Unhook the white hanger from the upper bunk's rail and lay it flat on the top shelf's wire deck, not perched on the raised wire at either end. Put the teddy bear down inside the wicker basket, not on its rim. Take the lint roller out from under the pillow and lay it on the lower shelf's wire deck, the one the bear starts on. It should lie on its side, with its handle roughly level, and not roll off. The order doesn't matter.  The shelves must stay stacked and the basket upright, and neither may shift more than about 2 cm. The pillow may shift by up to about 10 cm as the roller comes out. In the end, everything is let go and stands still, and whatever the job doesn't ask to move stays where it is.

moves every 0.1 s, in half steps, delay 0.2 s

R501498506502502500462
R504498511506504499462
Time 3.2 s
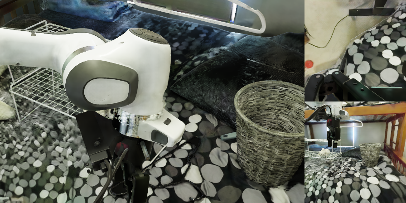C538 R480654361484596479467514593087e377568343

R510494531513508495464
R516490548523512493475
R526482568535518489484
R533476583540524488494
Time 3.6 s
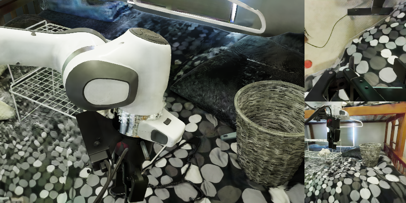C538 R480654364484597483469511594056e377568343

R535470593546526487500
R536466599549526488500
R525472575537520491500
R525470575535518493500
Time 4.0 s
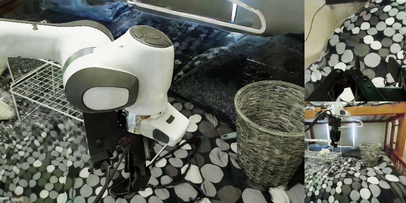C538 R485652376488599506479492597050e377568342

R526470582539518492500
R522472573533516493500
R525472577535516493500
R527474584537518493500
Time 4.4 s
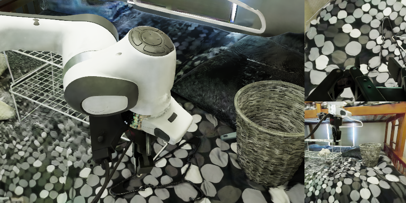C538 R488649387492597524486475596050e377568341

R523478575535516493500
R524480579535516493500
R527478584538516495500
R523480577536514495500
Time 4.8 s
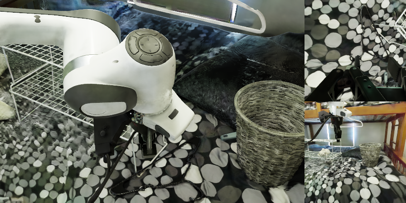C538 R492645397498592540492460591050e378568340

R526478581535514493500
R529478584537512493500
R526478581535510491500
R528478582537510491500
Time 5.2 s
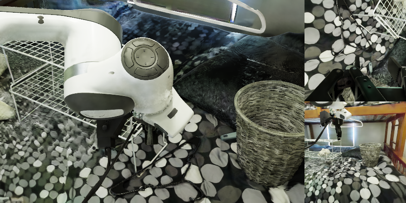C538 R495642409503583556497444583050e379568339

R531478586537512491500
R530478582535512491500
R529478584535512491500
R531476588535512491500
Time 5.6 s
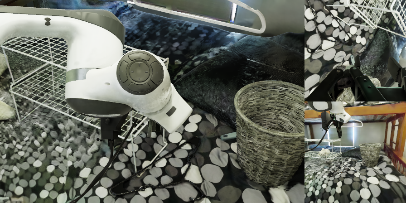C538 R499637424511570571500429570050e382568339

R531476586535512491500
R531474586533512490500
R533474587533512490500
R535470587533514490500
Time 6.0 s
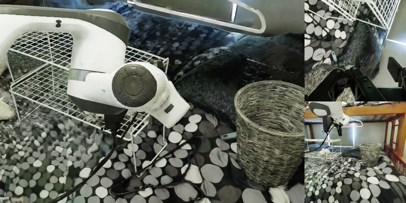C538 R502634435517558580502419558050e385567340

R540468590533514490500
R543466594533516490500
R542468592533516490500
R543468594531518490500
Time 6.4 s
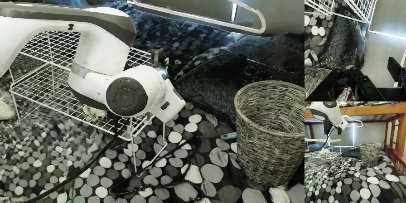C538 R505630449525540588502409540050e391567343

R543468595531518490500
R542468592529518490500
R542468592529520490500
R542470590527520491500
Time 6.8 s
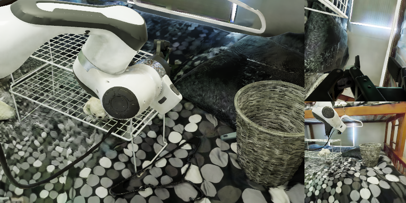C538 R508626461532525591502403525050e396567348

R537476574521516494500
R533478567519514494500
R530478557517514495500
R526476552517512495500
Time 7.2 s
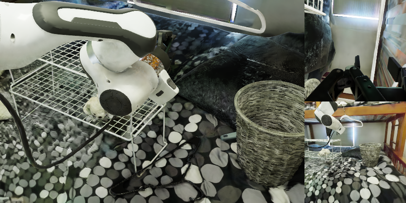C538 R512622473540511591501401511050e401568354

R520480541511508496500
R518482537511506496500
R517482533511506496500
R516482531511506496500
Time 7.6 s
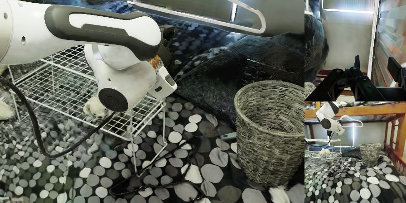C538 R514621477544506590501400506050e404569358

R514484530509504496500
R511484526507504495500
R511484526509504494500
R511484526509504496500
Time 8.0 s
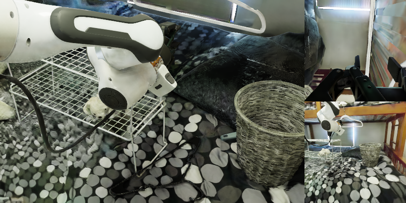C538 R515620480546502589501400502050e405569359

R511486524509504496500
R510488520506502497500
R507490515503502495500
R507490513
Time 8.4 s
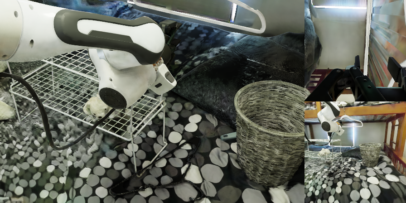C538 R516619482547499588501400498050e406570361

R506488511
R504488509
R504492509
R503496506
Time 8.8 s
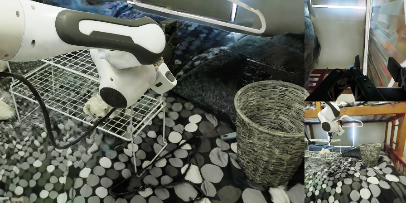C538 R517618483547498588499400498050e407570361

R503500504
hold
hold
hold
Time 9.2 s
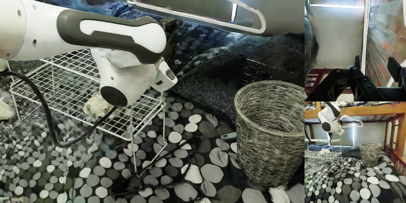C538 R517618484548497588498400497050e407570362

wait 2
R503498506
R509498513
R523500534
R535504554
R547508572
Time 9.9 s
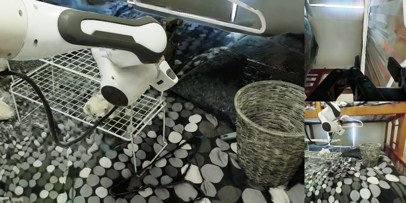C538 R518617486548496588498400497050e409571364

R552512579498502502500
R543512563
R541512555
R536508548496504503500
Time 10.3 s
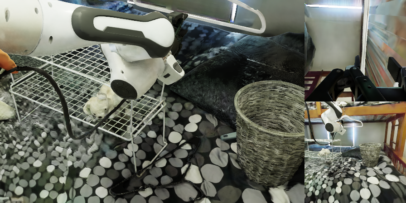C538 R523617494547494588498400495050e414574369

R532504539496504503500
R527504535
R524504530494504503500
R521504526494502503500
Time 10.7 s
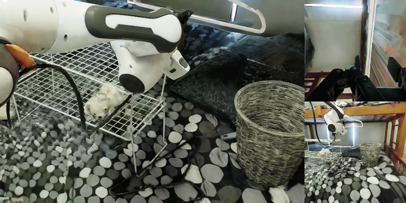C538 R527617501547494588498400495050e418577375

R519504523
R516504517
R514506518
R514506518
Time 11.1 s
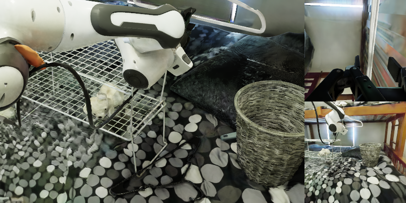C538 R529617504548494588497400495050e420579377

R511504516
R509504513
R507506507
R505506503
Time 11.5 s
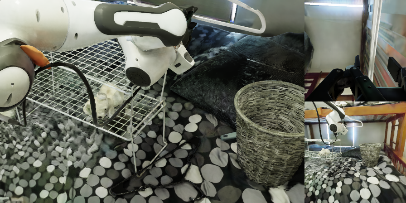C538 R530617506548494588497400495050e422580379

R504506499
R502504500
R502504500
hold
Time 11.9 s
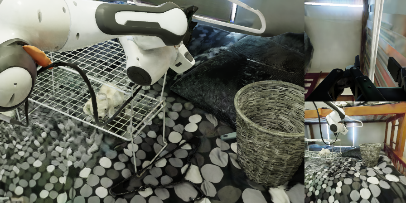C538 R531617506548495587497400496050e422581379

hold
hold
hold
hold
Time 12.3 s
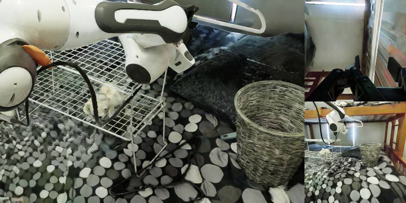C538 R531617506549497587499400497050e422581379

hold
hold
R500500500502500500460
R500500500502500500460
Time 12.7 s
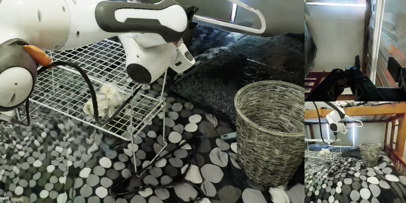C538 R531618507548497588499400497049e422581379

R500500500502500500460
R500498500502500500463
R500498500502500500473
R500498500502500500483
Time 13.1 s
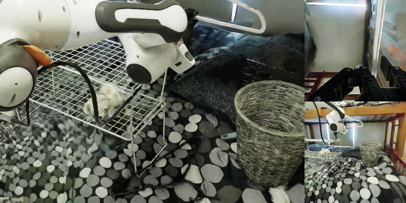C538 R531618507548497588499400497017e422581380

R500498500502500500491
R500496500502500500491
R500496500502500500491
hold
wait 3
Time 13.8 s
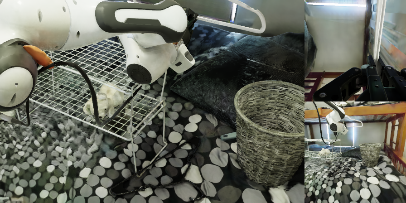C538 R531618507548497588499400497009e422581380

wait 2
R500490498
R500482498
R500466498
R499454496
R493458485
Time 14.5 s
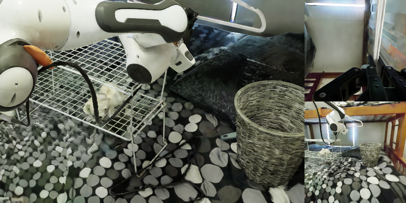C538 R531616507548495588499400495009e422581379

R487468474
R470480449492500502491
R455490425492500502491
R436500411486496503491
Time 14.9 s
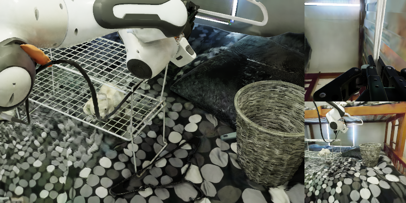C538 R531611506548494587498400494009e421579378

R422504401480494504491
R423504411480492504491
R413510419475488507491
R404516425469484510491
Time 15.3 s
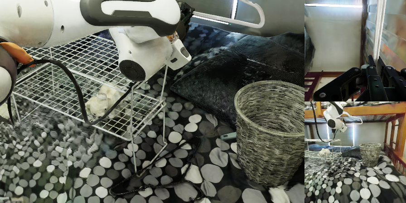C538 R525611497547499588500400499009e415575371

R419518440473486509491
R412518446470484512491
R406522449466480513491
R420522457470484512491
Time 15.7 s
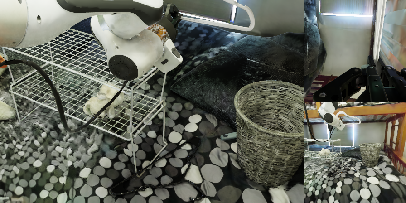C538 R514612491539511591504401510009e407571364

R413520454468484512491
R407522453466482515491
R420520457470486512491
R413518460470486514491
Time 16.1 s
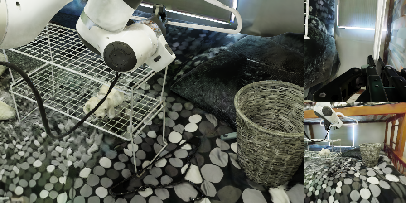C538 R502615487526529592510404528009e401568358

R405522462469486518491
R416520468472488516491
R411522473469490518491
R406524476465492521491
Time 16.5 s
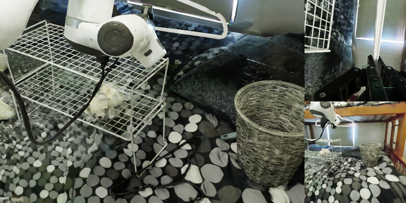C538 R491618484517544588515410542009e396567354

R420520477471494516491
R419522481467498517491
R418526486463502518491
R436522486468504514491
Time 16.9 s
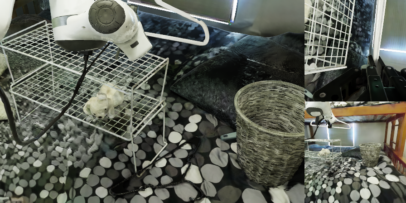C538 R480621485509556582521418553009e393567351

R431522493466506515491
R428524498462508516491
R448516496467508510491
R446512506465510511491
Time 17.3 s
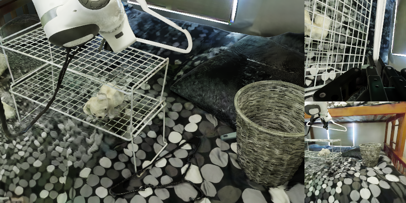C538 R469626486503570571529431567009e390567351

R443514513462510512491
R462508512469510508491
R458510525467510507491
R458516533461512508491
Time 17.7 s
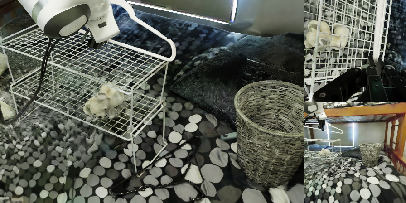C538 R457629488500583557537448577009e389567354

R449522543453514507491
R443522554451514508491
R448520557453514507491
R452518558454512507491
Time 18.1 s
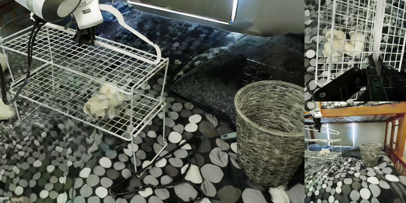C538 R445634492498593536543469585009e394568361

R460516557456512506491
R463514558458510506491
R463514558462508505491
R464514558466506505491
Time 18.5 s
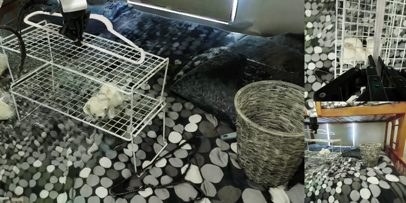C538 R437637496496599516548488587009e402572371

R466522556468506504491
R469530551470506504491
R478542545476504503491
R487546539482504501491
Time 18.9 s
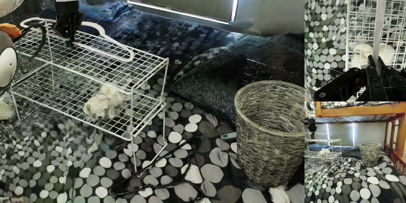C538 R429642502493600496550507587009e411580386

R498544529487504498491
R504524520493502497491
R509516513
R510510508
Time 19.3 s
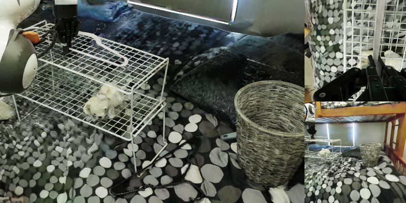C538 R426650505491599490550514585009e414586394

R511510506501502494491
R511512506501502494491
R511512506501502494491
R511514506500500492491
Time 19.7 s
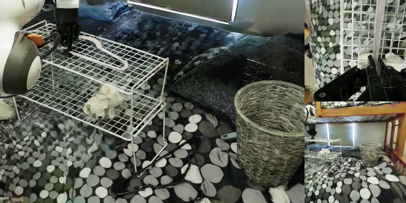C538 R426652506490599488550515585009e415587395

R511516506502500491491
R509518506502500491491
R509512506504500491491
R511508506504500491491
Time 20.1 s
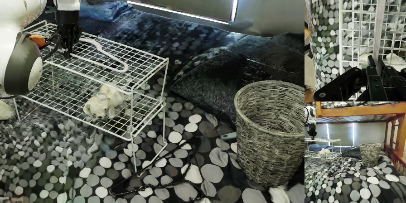C538 R426655505489599488550516585009e415588396

R511502506504502491491
R513500504502502491491
R513500504502502491491
R513500504502500491491
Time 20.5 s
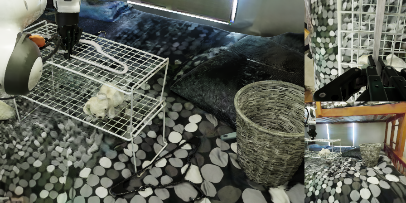C538 R426655506490599488550516585009e415588396

R509500504503500493491
R504498501
hold
R502496498
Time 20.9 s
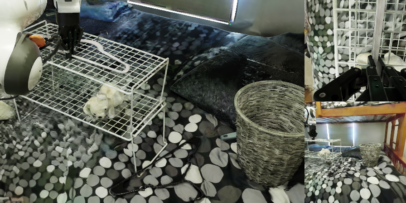C538 R428656507492599489551514585009e415588396

R501494496
R501496496
hold
hold
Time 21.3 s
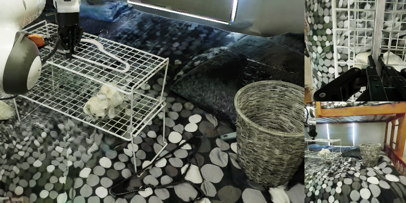C538 R428655506493599489551513585009e414587395

hold
hold
hold
hold
